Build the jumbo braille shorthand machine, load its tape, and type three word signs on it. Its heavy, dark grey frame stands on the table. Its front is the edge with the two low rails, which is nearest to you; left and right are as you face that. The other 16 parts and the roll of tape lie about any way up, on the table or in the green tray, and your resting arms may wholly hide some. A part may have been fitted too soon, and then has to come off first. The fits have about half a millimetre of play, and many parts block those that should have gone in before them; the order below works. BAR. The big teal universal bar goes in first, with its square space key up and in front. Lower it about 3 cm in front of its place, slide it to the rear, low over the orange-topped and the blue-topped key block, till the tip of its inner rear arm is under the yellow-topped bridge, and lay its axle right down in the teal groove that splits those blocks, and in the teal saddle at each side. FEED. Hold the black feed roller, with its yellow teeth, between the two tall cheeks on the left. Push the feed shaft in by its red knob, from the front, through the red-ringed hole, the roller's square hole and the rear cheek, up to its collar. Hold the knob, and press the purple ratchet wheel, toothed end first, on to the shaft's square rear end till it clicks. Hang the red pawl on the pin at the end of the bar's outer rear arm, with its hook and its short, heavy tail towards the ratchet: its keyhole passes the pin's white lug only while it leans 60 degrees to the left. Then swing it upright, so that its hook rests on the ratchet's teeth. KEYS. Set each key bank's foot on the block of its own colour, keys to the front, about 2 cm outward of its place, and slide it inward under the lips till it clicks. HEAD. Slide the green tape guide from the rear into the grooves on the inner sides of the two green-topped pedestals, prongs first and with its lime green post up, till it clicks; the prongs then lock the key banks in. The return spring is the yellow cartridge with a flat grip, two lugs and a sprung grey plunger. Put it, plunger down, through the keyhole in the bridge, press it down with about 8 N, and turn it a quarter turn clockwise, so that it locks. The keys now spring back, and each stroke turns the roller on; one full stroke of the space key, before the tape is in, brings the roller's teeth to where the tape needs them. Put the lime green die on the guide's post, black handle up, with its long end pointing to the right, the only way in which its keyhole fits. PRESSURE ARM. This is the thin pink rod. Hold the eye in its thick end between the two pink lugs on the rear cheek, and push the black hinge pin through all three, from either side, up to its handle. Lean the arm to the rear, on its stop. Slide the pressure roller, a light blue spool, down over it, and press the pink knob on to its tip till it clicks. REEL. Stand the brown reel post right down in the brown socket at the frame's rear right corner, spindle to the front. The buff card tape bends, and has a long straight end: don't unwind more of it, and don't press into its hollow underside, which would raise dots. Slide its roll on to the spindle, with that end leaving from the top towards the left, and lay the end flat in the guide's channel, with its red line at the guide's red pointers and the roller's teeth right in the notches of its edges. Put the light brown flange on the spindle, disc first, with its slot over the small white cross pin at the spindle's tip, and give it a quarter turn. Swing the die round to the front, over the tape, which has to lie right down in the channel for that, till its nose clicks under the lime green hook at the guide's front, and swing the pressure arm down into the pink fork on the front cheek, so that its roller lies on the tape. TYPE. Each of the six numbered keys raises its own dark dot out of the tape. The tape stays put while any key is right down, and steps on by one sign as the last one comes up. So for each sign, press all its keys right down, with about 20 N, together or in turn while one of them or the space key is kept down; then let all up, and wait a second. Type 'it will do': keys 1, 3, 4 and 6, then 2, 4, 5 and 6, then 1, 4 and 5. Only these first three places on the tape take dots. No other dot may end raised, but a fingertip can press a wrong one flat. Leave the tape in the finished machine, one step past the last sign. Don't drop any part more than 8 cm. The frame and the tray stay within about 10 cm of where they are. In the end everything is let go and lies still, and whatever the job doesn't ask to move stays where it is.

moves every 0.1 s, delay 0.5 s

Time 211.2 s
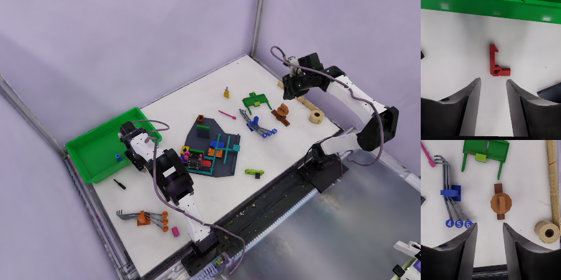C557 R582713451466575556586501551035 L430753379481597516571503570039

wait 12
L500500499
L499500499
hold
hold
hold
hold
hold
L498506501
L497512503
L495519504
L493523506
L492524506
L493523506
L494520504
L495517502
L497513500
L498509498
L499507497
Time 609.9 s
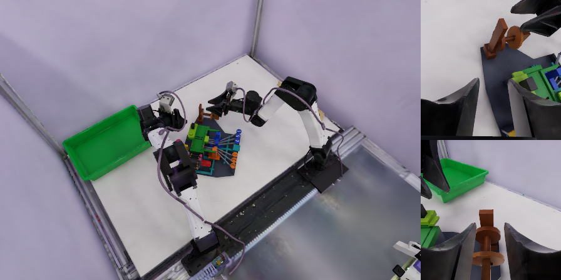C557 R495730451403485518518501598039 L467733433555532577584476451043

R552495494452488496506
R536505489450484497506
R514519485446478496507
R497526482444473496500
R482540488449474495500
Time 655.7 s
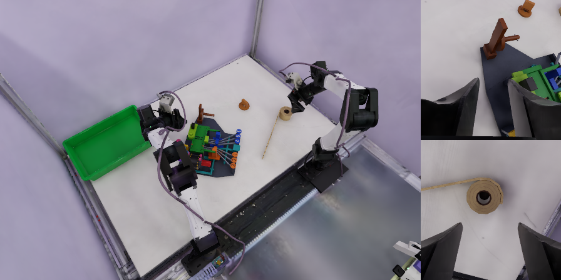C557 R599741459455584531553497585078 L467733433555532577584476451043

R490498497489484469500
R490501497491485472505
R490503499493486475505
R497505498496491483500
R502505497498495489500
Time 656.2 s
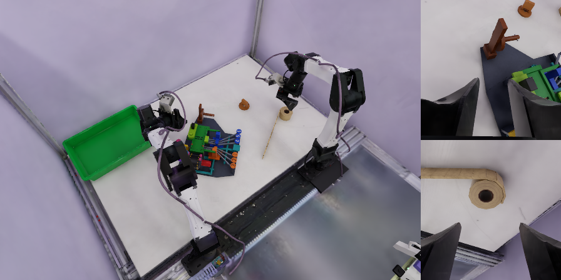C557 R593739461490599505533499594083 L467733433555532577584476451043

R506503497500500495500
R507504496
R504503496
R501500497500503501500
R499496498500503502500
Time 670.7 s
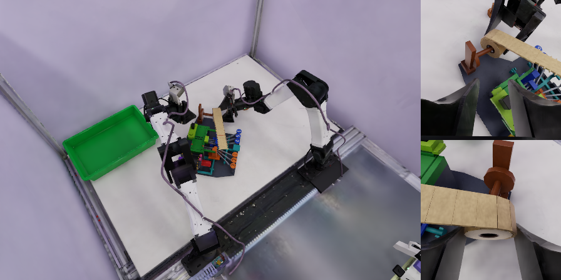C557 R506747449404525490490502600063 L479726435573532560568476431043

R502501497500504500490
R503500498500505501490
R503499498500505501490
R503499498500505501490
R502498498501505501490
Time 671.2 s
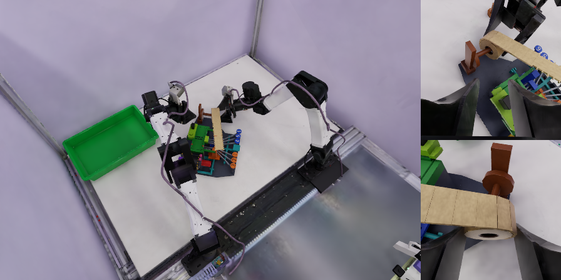C557 R504746449404525494494501600063 L479726435573532560568476431043

R502497498501505501490
R502497498501505501490
R503498498501504501490
R504498498
R504497498
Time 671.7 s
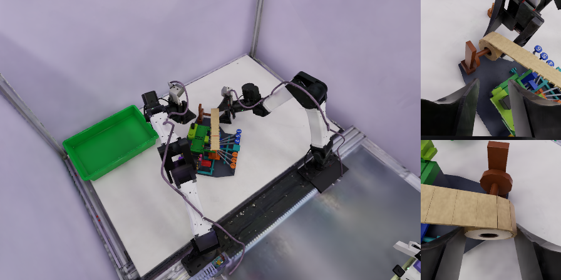C557 R504747449403526498498502600063 L479726435573532560568476431043

R504498498
R504497498
R503496498
R502497498
R501497498
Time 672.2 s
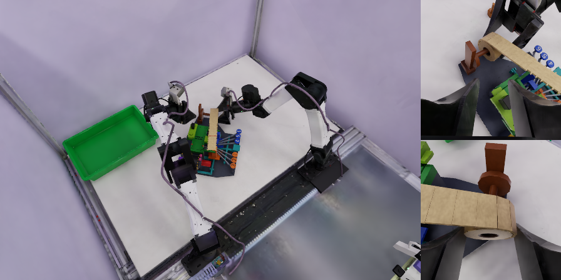C557 R503747449403526502503502600063 L479726435573532560568476431043

R500498499
R500498499
R500498499
hold
hold
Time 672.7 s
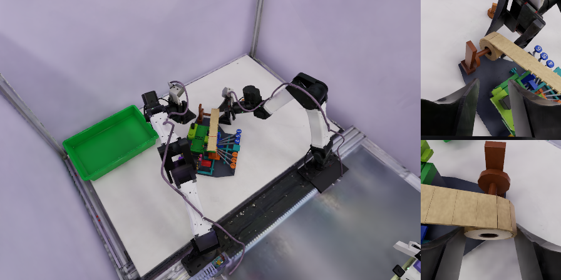C557 R504747448403525504505501600063 L479726435573532560568476431043

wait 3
R499500500500501500490
R498500500500503500490
R497500501500505500490
R496500501500507500490
R495500501500508500490
R494500502500508500490
R494499502500508501490
R494499502501508501490
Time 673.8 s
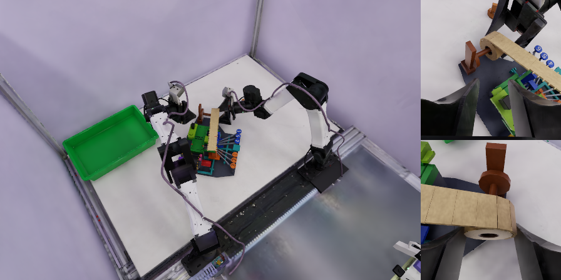C557 R504747448403525504505501600063 L479726435573532560568476431043

R491498503501507501490
R489498504501506501490
R486498504501505501490
R482498505501503502490
R479498506502502502490
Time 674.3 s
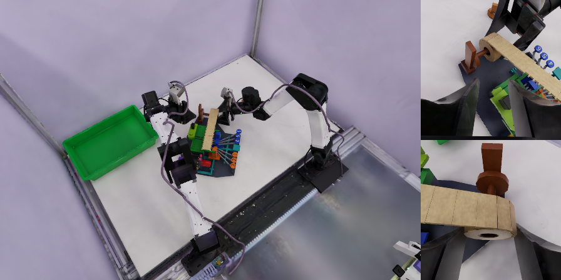C557 R503747448404526510511502599063 L479726435573532560568476431043

R478501506
R480504505503501500490
R481504505505501500490
R486505504504501500490
R488505504504501500490
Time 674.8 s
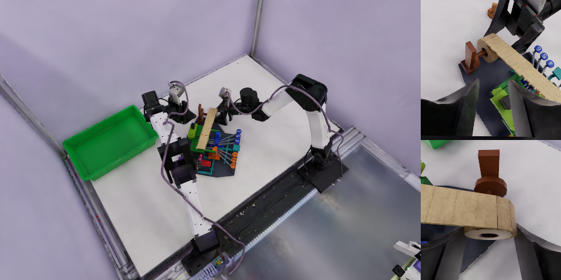C557 R501746448405526515516502599063 L479726435573532560568476431043

R490504503503501500490
R491504503503501500490
R491504503503501500490
R491504503503501500490
R493504503
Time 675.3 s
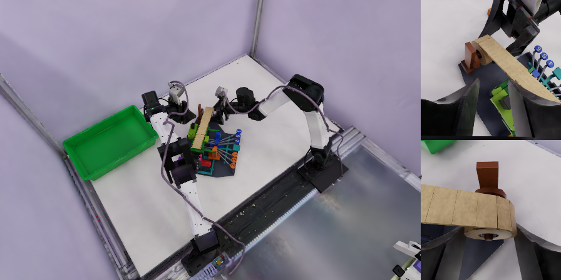C557 R497746449405526516517501599063 L479726435573532560568476431043

R497504505
R500501505
R500499504
R501498503
R501498502
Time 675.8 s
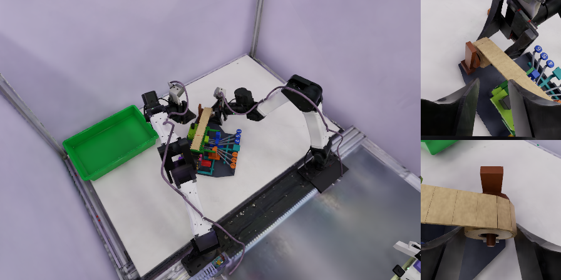C557 R495746449405526516516500599063 L479726435573532560568476431043

R501498502
hold
hold
hold
hold
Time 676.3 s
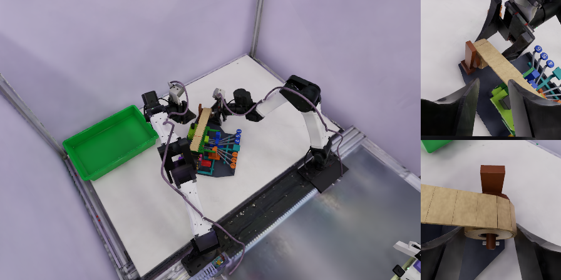C557 R494747449405526517517498599063 L479726435573532560568476431043

R500500500502500500490 L500497499
R500500498504500500490 L500493499
R500500498507500499490 L503488497497496504500
R500502497510500498490 L505482494494493508500
R500503496510500497490 L506472485489484516495
R500503496511500497490 L508462476485477522495
R500502497510500498490 L511455461484472525486
R501501497509500498490 L511457450484469526490
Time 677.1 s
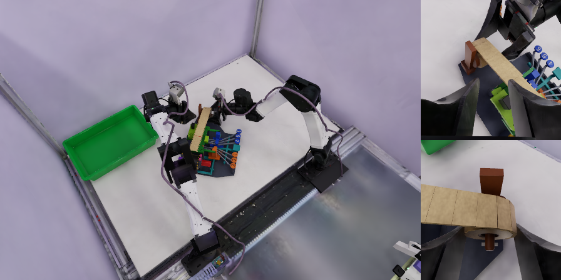C557 R494746450405525517517496598063 L479726435573533560568475431043

R501500498508500499490 L506484441480468525483
R501500498507501499490 L499509438476466523489
R501500498506501500490 L492538444472469521486
R501499498504501500490 L487555450470472519492
L484559457471476518491
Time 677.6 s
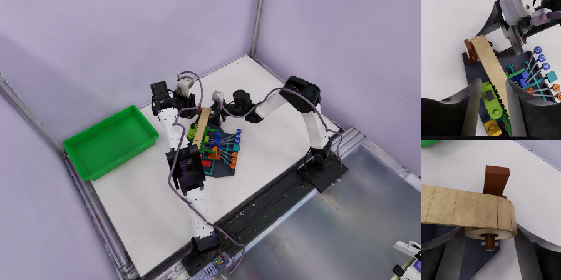C557 R494747450405526520516486598063 L482712429552552567583486447033

L483556460474479517495
L484546462478483517494
R501499498 L485539465481485517500
R501500498 L485531467484487516492
R500500498 L486526469486489516500
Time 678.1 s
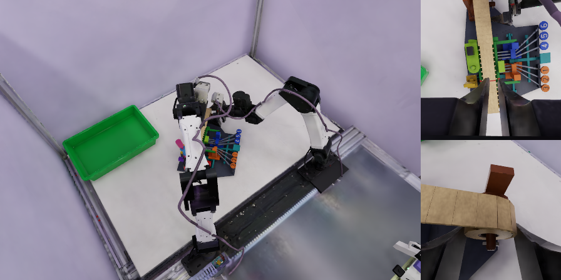C557 R494747449406526521516480597063 L487711408516577562597500475013

R500501498 L487522472488490515500
R500501498 L488519474489492514500
R500501498 L490515480492494510500
R500501498 L491513485494495508500
L492510489496496505500
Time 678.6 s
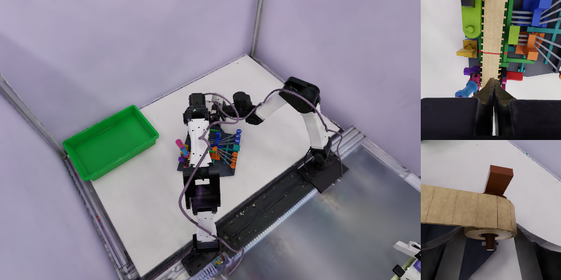C557 R494747450406525523517478596063 L484725395493591542598513489000

L494507492497497504500
L495505493498498503500
L496505494498498503500
L496505494498498503500
L496504494498498503500
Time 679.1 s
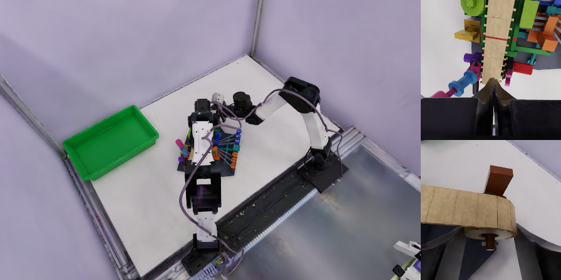C557 R494747450406525523517478596063 L482731389481593532597523493000

L497504495499499503500
L498502498
hold
L500498502
L500498503
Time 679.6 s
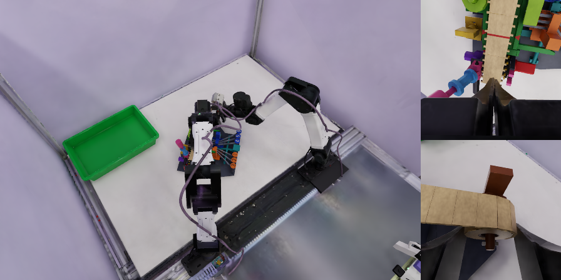C557 R494747450406525523517478596063 L481731389480593531597524493000

L501499503
L501499502
L501499502
hold
hold
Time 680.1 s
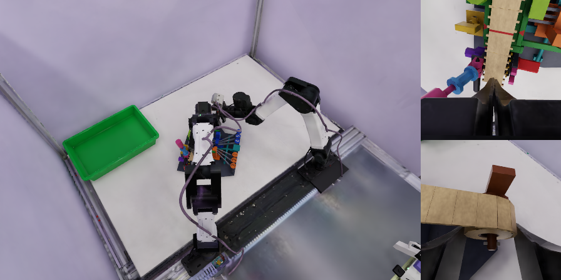C557 R494747449406525522517478596063 L480732387477593529596526494000

hold
R501499501501500500490
R501499501502500500490
R501499501
R501498501
R501498501
R501498501
R500498501
R500498501
R500498501
R500498501
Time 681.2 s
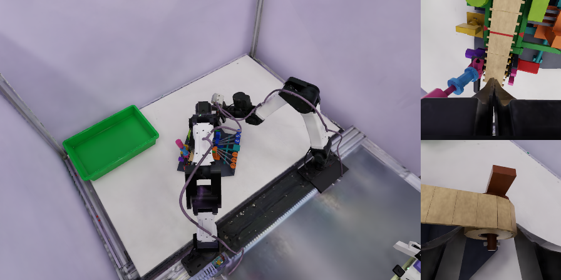C557 R494747449406525522517478596063 L480732387477592530596526494000

hold
hold
R500498501
hold
hold
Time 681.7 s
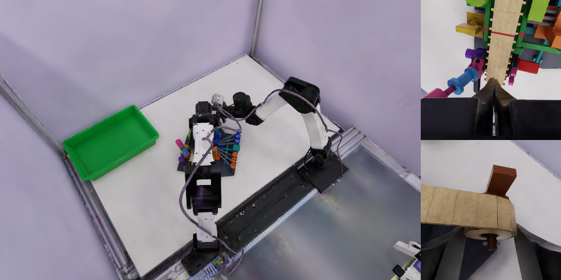C557 R494748449406525522517477596063 L480732387477592530596526494000

R500498501501500500490
R500498502502500500490
R500499502
hold
hold
R500501501502500500490
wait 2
R501502502
R501503503
R501503502
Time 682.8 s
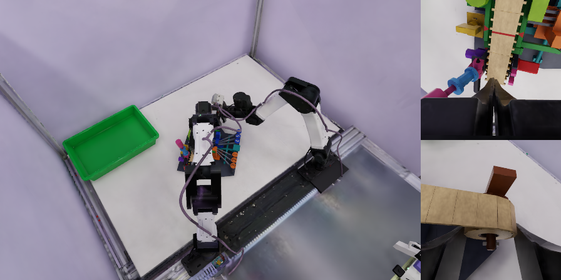C557 R494747449406525523516475595063 L480732387477592530596526494000

R501503502
R500503501
R500503500
R500503500
R500503500
R500503501
R500503500
R501503501
R501503502
R501503502
R501503502
R500503501
R500503500
R500503500
R500503500
R500503500
R500503500
R500503500
R500503500
R500503499
R500503499
R500502499
R500502500
R500503500
hold
R500501500500501500490
R499499499
R499498498
hold
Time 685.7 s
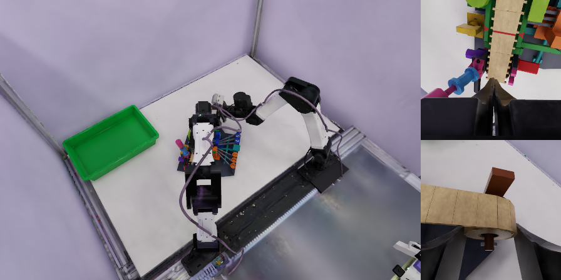C557 R494747450406524523516473595063 L480732387477592530596526494000

hold
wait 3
R500499499501501500490
R500500499
R501500500
R500500500
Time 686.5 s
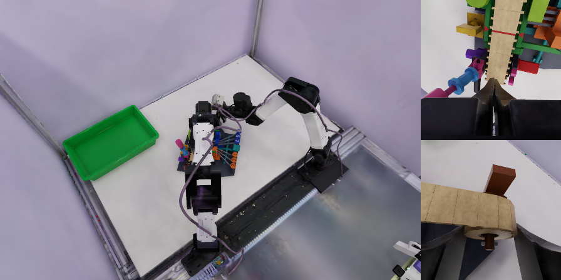C557 R494748450406525523517473595063 L480732387477592530596526494000

R499499499500498500490
hold
hold
hold
hold
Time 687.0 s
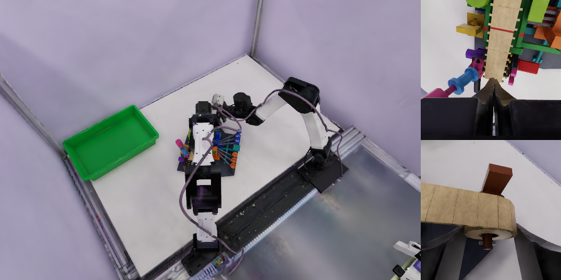C557 R494747451406524525518473595063 L480732387477592530596526494000

R500499500501499500490
hold
R499499498502498500490
R498499497502498500490
R498499497502498500490
R498499497
R498499497
R498499497
R498499497
R498499497
R498499497
R499499497
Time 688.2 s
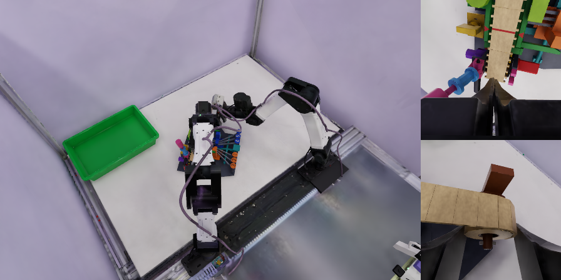C557 R494747450406524524517472594063 L480732387477592530596526494000

R499499498
hold
hold
hold
hold
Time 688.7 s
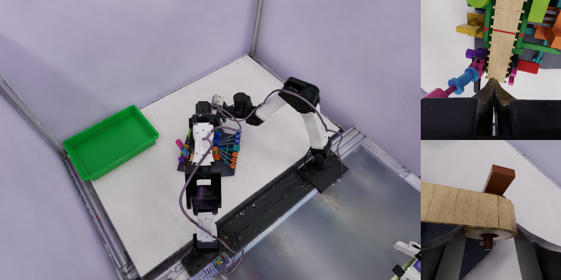C557 R494747450406524524516471594063 L480732387477592530596526494000

R501500501
hold
hold
R501501501501501499490
R501501501
R501501502
R501501502
R501502501
R501501501
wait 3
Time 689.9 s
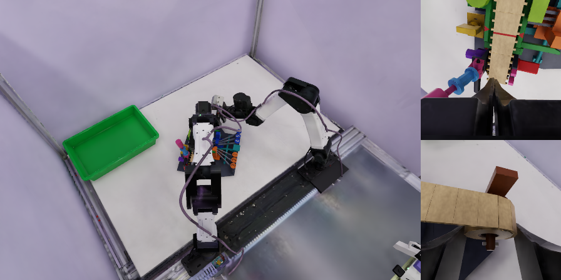C557 R494747449406524523515470594063 L480732387477592530596526494000

hold
hold
hold
hold
R501500500
hold
R501501500
hold
R501500501500501500490
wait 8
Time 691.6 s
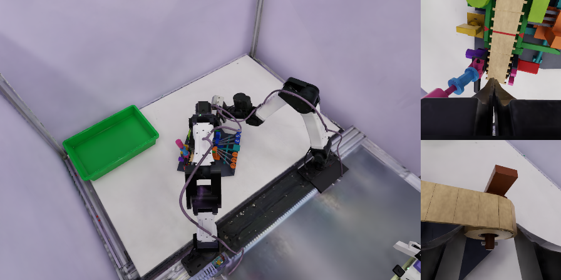C557 R494748450406524524516470594063 L480732387477592530596526494000

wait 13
R499499501
hold
hold
hold
hold
hold
hold
R500499500
R499499499
R499498499
R499498499
R499498499
R499497499501500501490
R499498499
R499498499
R499498499
hold
hold
hold
hold
hold
R501501500
R501502500
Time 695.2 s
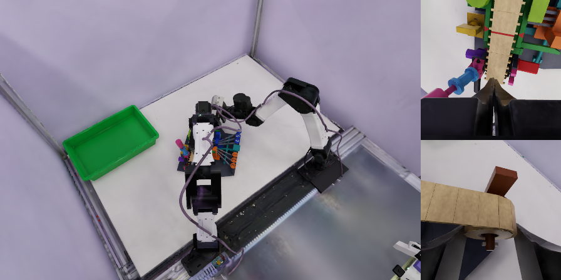C557 R494747450406524525517469594063 L480732387477592530596526494000

R501503500501500499490
R501503500
R501504500
R501505500
R501505499
R501506499
R500505499
R500506499
R500506500
R501506500
R501506500
R501505499
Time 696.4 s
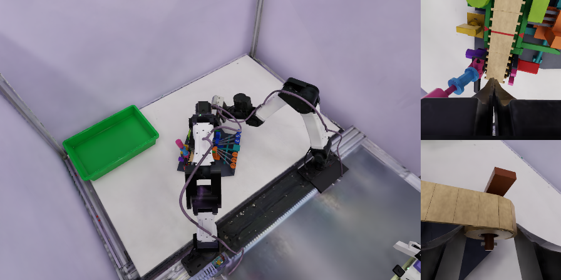C557 R494747450406523525517468593063 L480732387477592530596526494000

R501505500
R501505500
R500505499
R500505499
R501505500
R500504500
R500502500
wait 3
R501501500 L500505500
R501502501 L500511500
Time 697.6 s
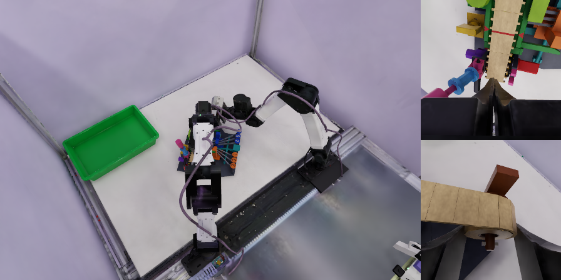C557 R494748450406524525517468593063 L480732387477592530596526494000

R502502501 L499517500
R501502500 L498522500500499499500
R501501501 L498519500
R501501501 L499512502
R501501501 L500508503
R502501501 L500507502
L499507501
L499507500
L499507500
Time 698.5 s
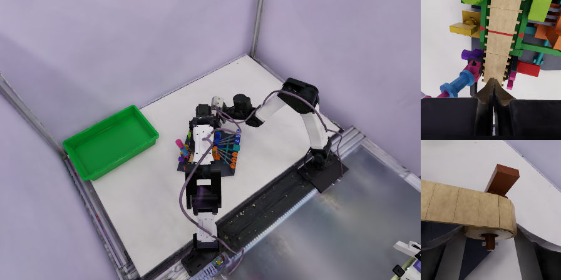C557 R494748450406524525517468593063 L480735387477593529596526494000

L499505500
L499502501
hold
hold
hold
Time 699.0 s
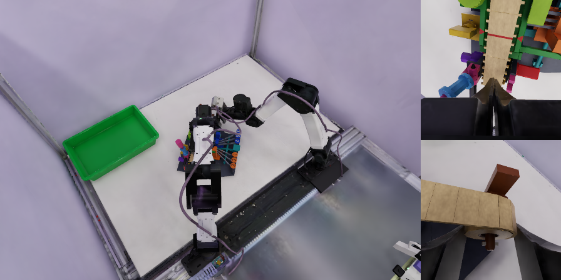C557 R494748450406524525517468593063 L481737387477592530596526494000

hold
R499500500 L499503500
R499498499 L500505500
R499498499 L500507500
R499498500 L500509499
L500509499
L500508500
L499507501
L499508501
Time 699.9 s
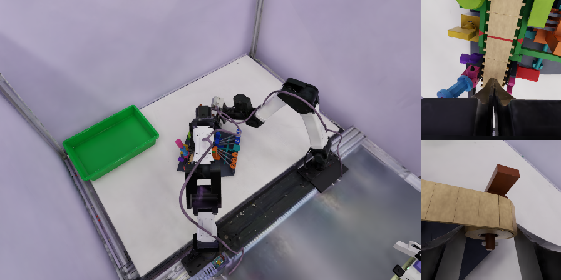C557 R494748450406523525517468593063 L481737388477592531596526495000

L500507500
L500507499
L500505499
L500505499
L500504499
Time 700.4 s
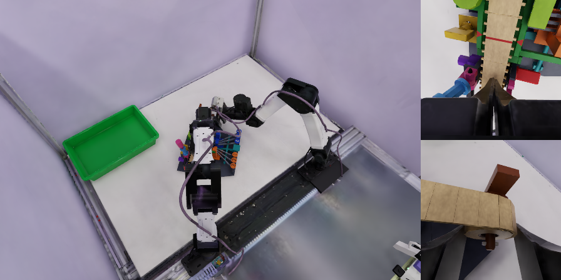C557 R494748450406523525517468593063 L481739388477592531596526495000

L500504499
L500504499
L500503499
L500503499
L500503499
L500503499
L500503499
L500503499
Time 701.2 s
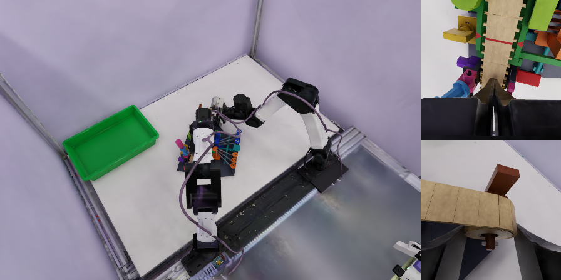C557 R494748450406524525517468593063 L480740388477592531596526495000

L500503499
L500502499
L500502499
L500502499
L500501500
R500500500 L500499501
hold
R500500499499501501490
hold
R500500499498501501490
R500500499497501501490
R500500498496501501490
R500500498496501501490
R500500498496501501490
R500500499496501501490
R500500499496501501490
R500500499497501501490
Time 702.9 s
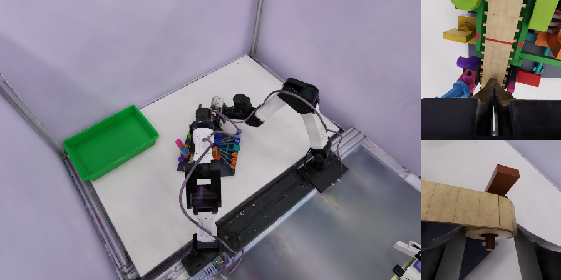C557 R494748450406524525517468593063 L480740388477592531596526495000

hold
hold
hold
hold
hold
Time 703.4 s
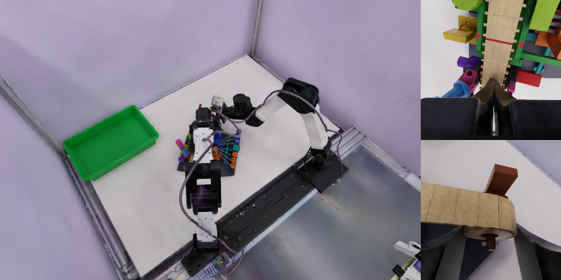C557 R494748449406524525518471594063 L480740388477592531596526495000

hold
hold
hold
hold
hold
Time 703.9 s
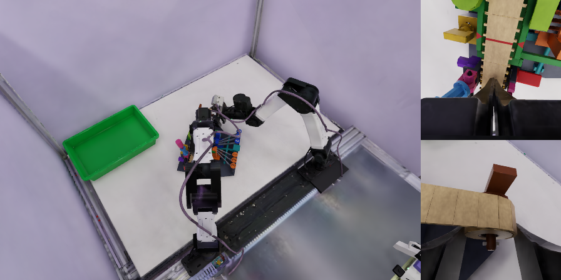C557 R494748449406524525518473595063 L480740388477592531596526495000

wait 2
R501500501500499500490 L501498501
R501499502500498500490 L501497501
R501500503 L501497501
R501500503 L501497501
R501500504 L501497501
R501500504 L501497501
R501500504 L501497501
R501500504 L501497501
R501500504 L501497501
R500500503 L501497501
L501497501
L501497501
L501497500
L501497499
L501497499
L501497499
L501497499
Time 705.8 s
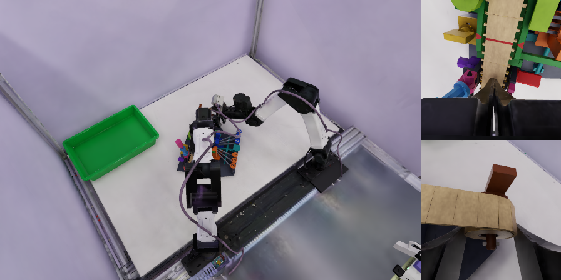C557 R494748449406524524518474595063 L480740388477592531596526495000

L501497499
L501497499
L501497499
L501497499
L500498499
L500498499
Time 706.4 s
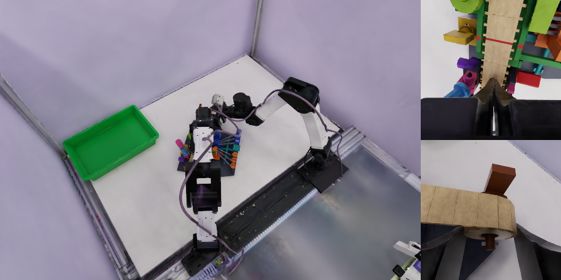C557 R494748450406525524517475595063 L480740388477592531596526495000

L500498499
R500501499500500500517 L500498499
R500501500500501500517 L500498499
R505499498500500500516 L500498499
R510498498 L500498500
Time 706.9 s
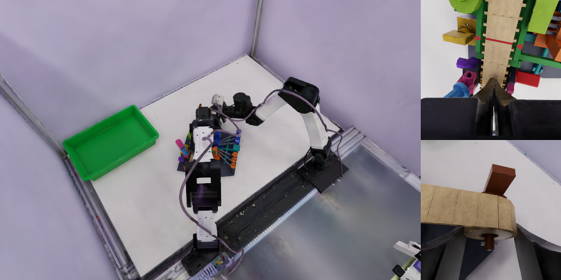C557 R494748450406524524517473595063 L481740388477593530597525495000

R519496496 L500498500
R527494493 L500498500
R526483494500503502500 L500498500
R519470497501503504500
R514461499502503504500
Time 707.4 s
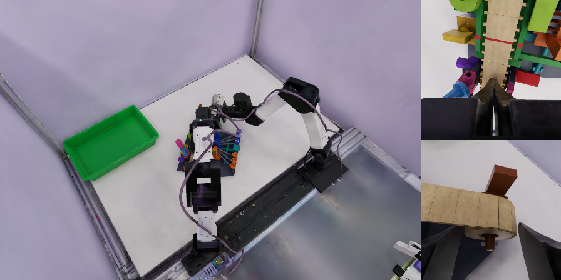C557 R494748450406524522515473595079 L481740388477593530597525494000

R516461499502503503500
R518472501501504499500
R518483504500505495500
R518494507499506491500
R518500509499506489500
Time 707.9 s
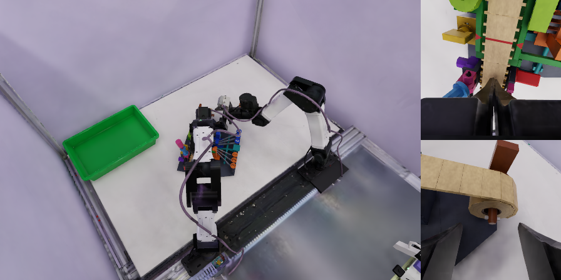C557 R502749448406528522514474596079 L481740388477593530597525494000

R517498513500507489500
R515492516501508490500
R515489518502509490500
R517488518503509490500
R521489519503509488500
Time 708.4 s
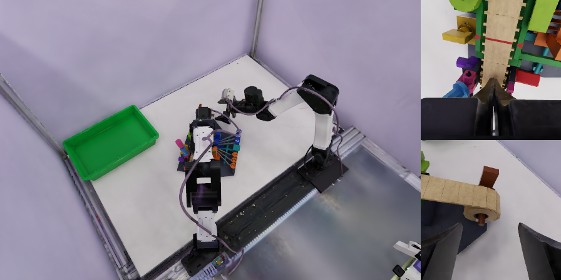C557 R505738449406526523515471595079 L481740388477593530597525494000

R523490519503509486500
R529490521504510482500
R534489521504510479500
R546489521504510473500 L500499502
R555488520504510469500 L500499502
